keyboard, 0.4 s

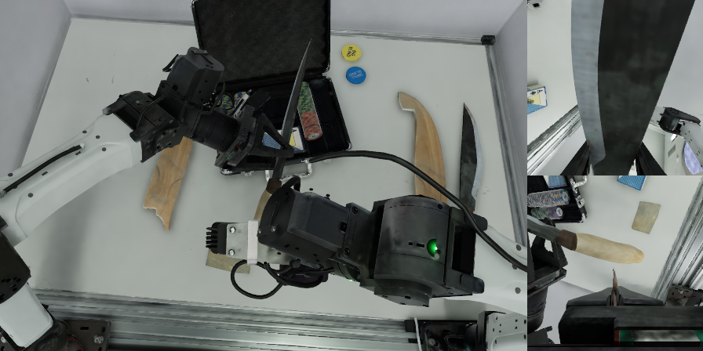R 12 537 140, -46 83 32, -3 35 -94, 4. L 26 598 280, 88 41 -23, 43 -90 5, 42. Camera 851, 0 92 38, 100 0 0

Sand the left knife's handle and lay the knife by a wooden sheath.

R> d15 f11 s7 k13 e39 j5 x4 L> d19 f14 s3 k2 e4 l10 x15
